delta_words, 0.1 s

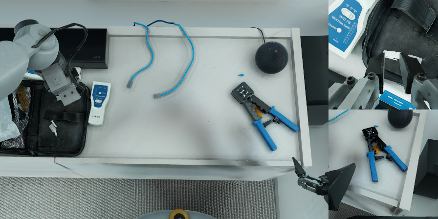R 368 929 146, -24 55 80, 96 0 28, 98. L -270 1038 335, 3 100 -5, -87 0 -49, 21. Camera 1091, 0 96 27, 100 0 0

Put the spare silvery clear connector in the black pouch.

L left 7 down 21 near 2 tipaway 0 close 21
